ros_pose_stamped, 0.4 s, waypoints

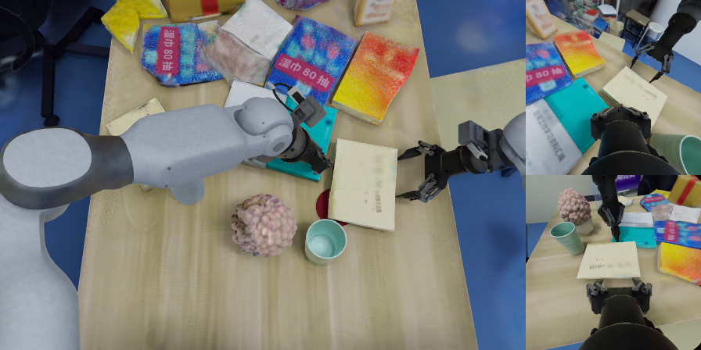R 502 -316 37, 8 58 -81, 99 -14 -1, 90. L 527 -167 50, 10 -52 -85, -85 -49 20, 0. Camera 141 -11 986, 36 0 -93, -1 -100 0
right_pose: {position: {x: 0.5016, y: -0.3163, z: 0.0369}, orientation: {x: -0.720, y: -0.622, z: -0.230, w: 0.205}}
right_gripper: {position: 0.0898}
left_pose: {position: {x: 0.5275, y: -0.1672, z: 0.0501}, orientation: {x: 0.846, y: -0.457, z: 0.173, w: 0.214}}
left_gripper: {position: 0.0000}

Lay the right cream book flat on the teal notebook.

right_pose: {position: {x: 0.5589, y: -0.2223, z: 0.0536}, orientation: {x: -0.724, y: -0.601, z: -0.262, w: 0.215}}
left_pose: {position: {x: 0.5756, y: -0.1380, z: 0.0596}, orientation: {x: 0.817, y: -0.493, z: 0.184, w: 0.238}}
